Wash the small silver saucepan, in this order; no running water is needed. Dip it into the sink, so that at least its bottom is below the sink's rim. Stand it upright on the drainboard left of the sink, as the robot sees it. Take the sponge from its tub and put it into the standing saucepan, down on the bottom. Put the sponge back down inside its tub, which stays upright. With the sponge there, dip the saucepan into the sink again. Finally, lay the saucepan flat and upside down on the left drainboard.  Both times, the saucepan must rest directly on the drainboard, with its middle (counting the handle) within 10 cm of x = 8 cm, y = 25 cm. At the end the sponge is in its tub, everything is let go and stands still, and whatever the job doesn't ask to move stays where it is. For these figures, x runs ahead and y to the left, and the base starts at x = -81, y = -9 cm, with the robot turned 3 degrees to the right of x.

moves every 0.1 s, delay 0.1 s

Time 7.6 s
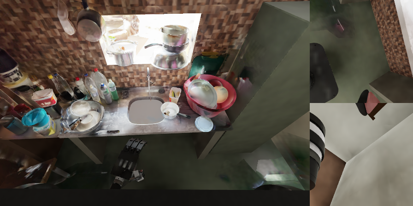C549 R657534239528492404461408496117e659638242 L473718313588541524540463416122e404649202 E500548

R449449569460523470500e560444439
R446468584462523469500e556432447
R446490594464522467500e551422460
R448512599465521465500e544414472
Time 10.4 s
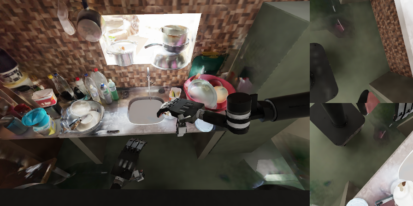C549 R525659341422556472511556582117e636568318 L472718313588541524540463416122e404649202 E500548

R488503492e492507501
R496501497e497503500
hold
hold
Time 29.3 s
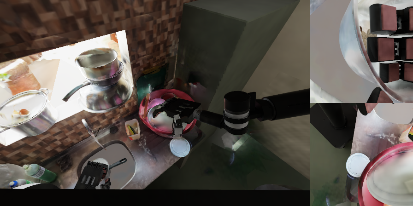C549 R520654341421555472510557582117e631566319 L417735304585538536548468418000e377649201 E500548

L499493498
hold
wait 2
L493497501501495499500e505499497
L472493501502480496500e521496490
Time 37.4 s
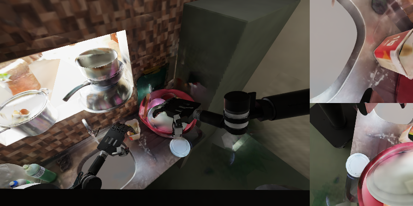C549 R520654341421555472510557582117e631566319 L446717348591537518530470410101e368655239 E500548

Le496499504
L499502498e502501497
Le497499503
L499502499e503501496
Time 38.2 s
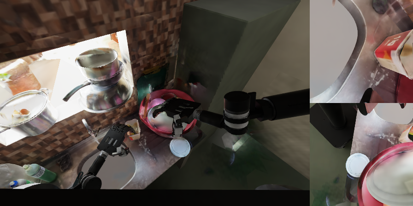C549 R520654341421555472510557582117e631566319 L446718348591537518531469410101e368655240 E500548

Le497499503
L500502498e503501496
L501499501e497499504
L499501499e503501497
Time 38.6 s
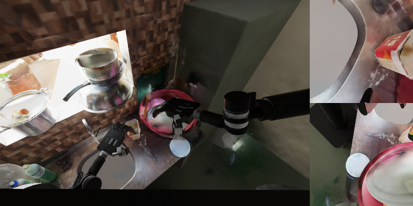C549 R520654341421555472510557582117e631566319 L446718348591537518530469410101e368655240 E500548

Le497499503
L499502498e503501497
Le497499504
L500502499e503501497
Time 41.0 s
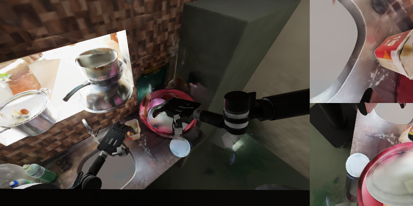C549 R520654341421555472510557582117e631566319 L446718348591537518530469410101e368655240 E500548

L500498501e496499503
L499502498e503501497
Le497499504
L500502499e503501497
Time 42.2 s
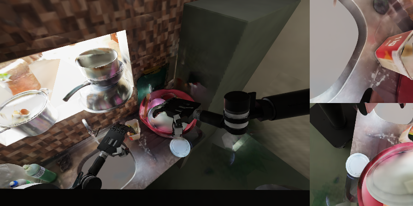C549 R520654341421555472510557582117e631566319 L446718348591537518530469410101e368655239 E500548

hold
hold
hold
hold
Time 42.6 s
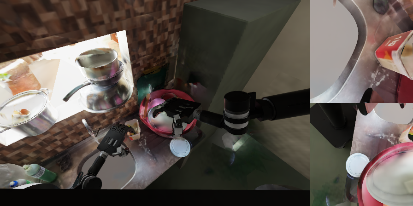C549 R520654341421555472510557582117e631566319 L446717348591537518530469410101e367655240 E500548

hold
L498503505501505500500
L496506510501510499500
L494506513502510500500
L494506513502510501500e490494528
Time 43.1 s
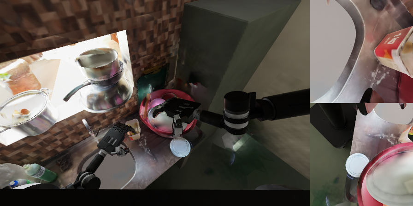C549 R520654341421555472510557582117e631566319 L446719351593535508520470407101e363653248 E500548

L495506513502511501500e494494528
L495506513502510501500
L495506513502510501500
L496507512502511500500
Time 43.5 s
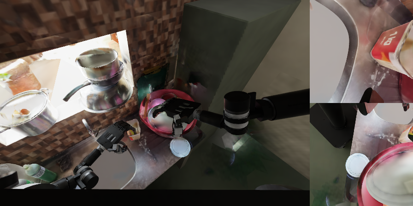C549 R520654341421555472510557582117e631566319 L444721355594534496506471405101e363651258 E500548

L496508511501510501500
L498508512501509502500
L499507513501509501500
L500506510501506501500
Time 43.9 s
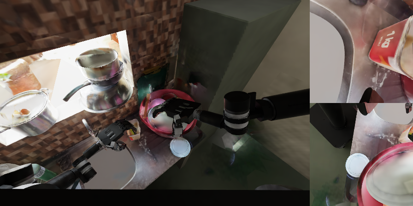C549 R520654341421555472510557582117e631566319 L442725360592533481490472405101e375652266 E500548

L503507509500505502493
L503509510498506502493e518509518
L502507508499503502500e522503514
R500498500 L503507507500502502500
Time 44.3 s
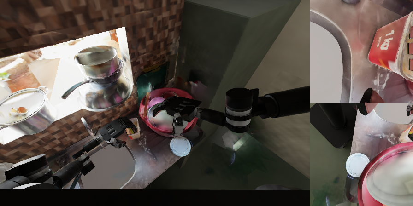C548 R525649345422555471509556582117e636561324 L448722367590536475486470406094e390648276 E500548

R500496499 L503510507499504502500
R500496500 L502513506498503503500
R500497500 L500514504498501503500
R500495499 L500508502e496508502
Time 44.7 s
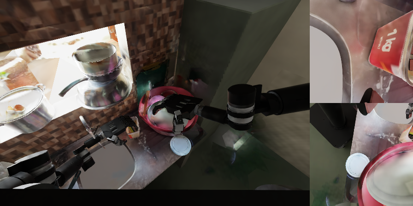C549 R522646340421555472510557582117e633559318 L446723364588538470483467407094e389648274 E500548

R500495500 L500510500500499500500e500507499
R500495500 L501512499499497501500
R500497500 L502514498499495501500
R500496499 L503512498499494501500
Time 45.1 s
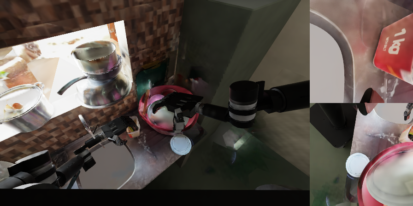C549 R527644341421555472510556582117e638556319 L451725366588539473486467407094e395648275 E500548

R500497500 L502508498499497500500
L503506498500495500500
L503509498500492500500e483509482
L503506497499495500500e476509484
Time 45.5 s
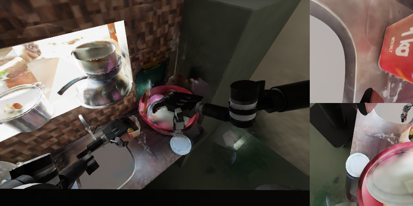C549 R519642342421555471510557582117e630555320 L444727366590540481494467406094e390648273 E500548

L500506495499495500500
L502507497500492500500
L502506496500493499500
L500505495499495499500
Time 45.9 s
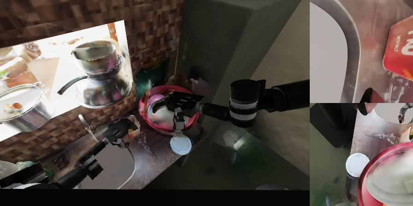C549 R527643341421555472510556582117e638555319 L453731364591540490504466406094e392652264 E500548

L498504494499495500500
L497503495500495500500e489504488
L498502496500497500500e490502494
L498501496
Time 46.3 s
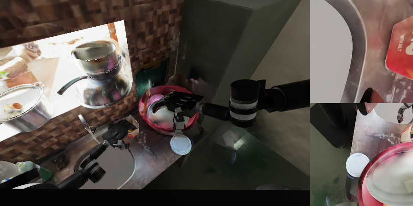C549 R527643341421555472510557582117e638555319 L452732362592540496510466407094e391653261 E500548

L496501498500501499500
L496501498
L496501499500502500500
L496501498
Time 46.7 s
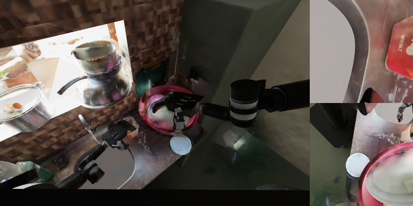C549 R527643341421555472510557582117e638555319 L451732362592539494509466406094e389654260 E500548

L496501499501501501500
L498501499
L498501499500501500500
L498501499
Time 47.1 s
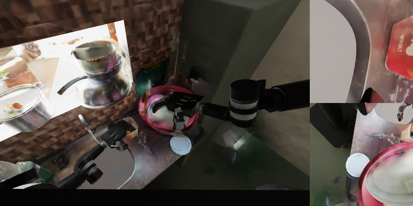C549 R527643341421555472510557582117e638555319 L450732361592539493507466406094e388653261 E500548

L497501500500502500500
L497501499
L497501500501501500500
L498501500501502500500
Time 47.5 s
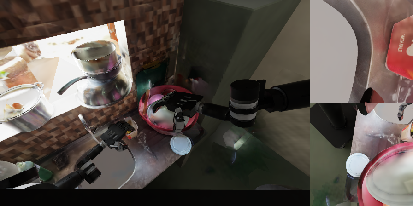C549 R527643341421555472510557582117e638555319 L448732361592539491505467406094e387653262 E500548

L498501500
L498500499
L498500499500501500500
L497501499500502500500e505499504
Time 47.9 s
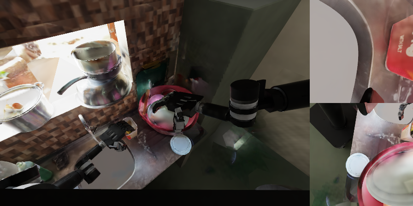C549 R527643341421555472510557582117e638555319 L448732360592539489503467406094e387653262 E500548

L497501500
hold
hold
hold
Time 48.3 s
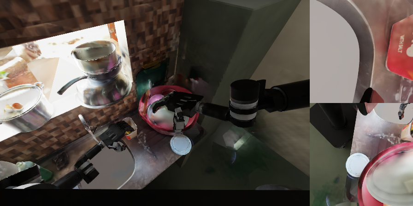C549 R527643341421555472510557582117e638555319 L447733360591539488502467406094e389653263 E500548

hold
L503500504501501499495
L506499508502502498495
L507499509502501498496
L506501508502500497495
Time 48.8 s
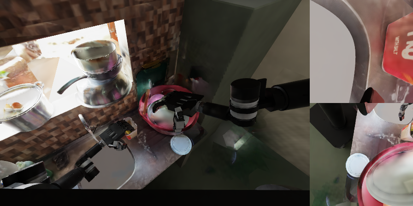C549 R527642341421555472510557582117e638555319 L448731362592537488500468405086e392653266 E500548

L507500508503501498496e494516501
L505502507503500498495e489518499
L502502508503499497495
R500497499 L506502506503500497495
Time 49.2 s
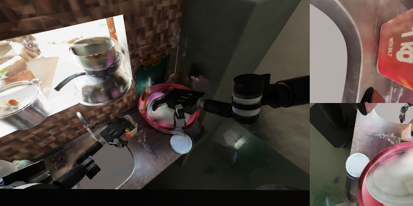C549 R524638341421555472510557582117e635551318 L448726366593534489498472404076e391652268 E500548

R500496499 L506502506503500498496
R500494499 L508500507503501498495e507509505
R500495500 L503502504e499511502
R500496500 L503502503502500498495
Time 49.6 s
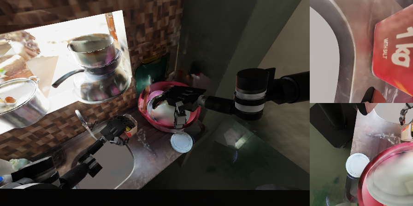C549 R521637339421555472510556582117e632550315 L448725366594531490497476403071e393654268 E500548

R500496499 L503501504503500498495
R500497500 L503502504
R500496500 L503501504501500499495
R500495500 L503501503502500498495
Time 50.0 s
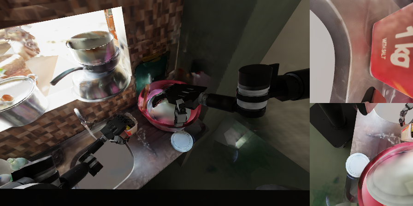C548 R522629343422555471510557582117e634542319 L450718371595529491497479402063e395649272 E500548

R500497500 L503502503
R500498500 L502502502501500499500
R500497500 L502501502502500498495
R500497500 L502502502502500498495
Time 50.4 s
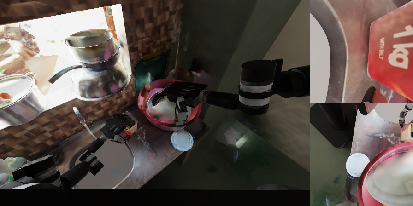C548 R526628340421555472511557582117e637542314 L455717370596527490496481402058e398651272 E500548

R500497500 L502502502
R500497500 L501501502501500499500
R500497500 L501501502502500499495
R500498500 L501502502501500499495
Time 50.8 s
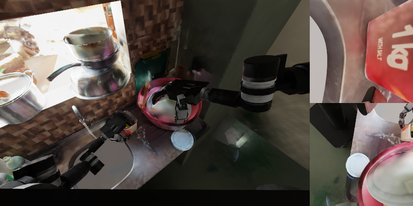C548 R521625339422555471509557582117e633539314 L451715369596526492497483401053e395651269 E500548

R500498500 L502501502501500499500
R500497500 L502500501
L501501501501500499500
L502501502501500499495
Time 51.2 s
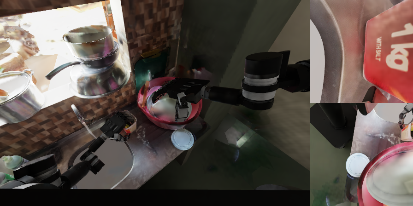C548 R524621341421555472510557582117e636535315 L454711373597525492496485401050e397649272 E500548

L502502502501500499495
L502501501502500498500
L501502502
L501502502
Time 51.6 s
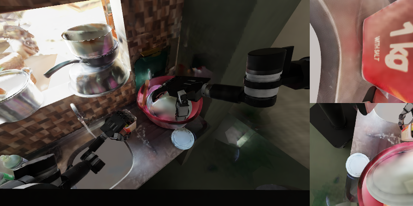C550 R524621341422555471510556582117e637534314 L455711373597523494496487401045e398651272 E500548

hold
hold
hold
hold
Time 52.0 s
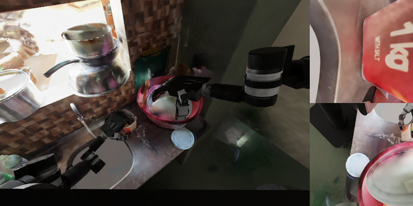C550 R524620341422555471510557582117e636535314 L455710373597523494497487401045e398651272 E500548

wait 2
R497502499e498504502
R490508499501498500500e494514506
R481515498501496500500e489527512
R472521496502495501500e484540515
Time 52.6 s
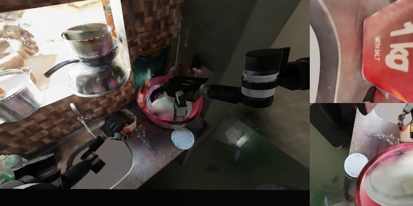C550 R522622341422556470508555583117e635539316 L455710373597523494497487401045e398651272 E500548

R464525494502495502500e480552516
R459527492502495502500e476563514
R455529491502497503500e473571509
R454530490502499504500e470577502
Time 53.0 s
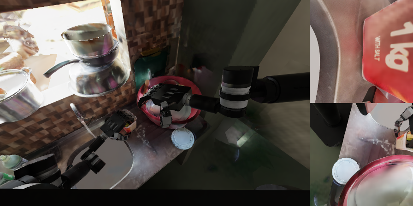C550 R506632340423556468501551586117e626561321 L455710373597523494497487401045e398651272 E500548

R456531490501500504500e470580494
R461531491500503504500e470580485
R466532492498505503500e470577476
R473533492497506501500e470571470
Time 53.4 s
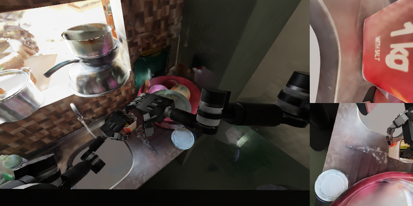C550 R487646337420553472501549587117e612597315 L455710373597523494497487401045e398651272 E500548

R480534492496508500500e472563465
R486534491495508499500e474554463
R492532491495507498500e478544464
R496529492495506498500e482534468
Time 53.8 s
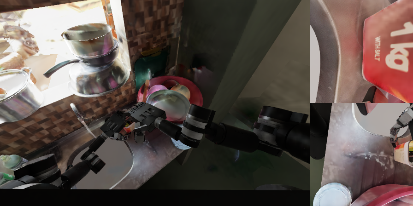C550 R482659335418553478511552585117e602619304 L455710373597523494497487401045e398651272 E500548

R498522493496505498500e486524476
R499513495497503499500e491513486
R499505497e497505495
hold
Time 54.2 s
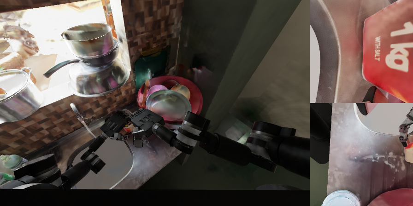C550 R481667333418554480517556581117e597628295 L455710373597523494497487401045e398651272 E500548

hold
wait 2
R498504504
R496509507
R495510509
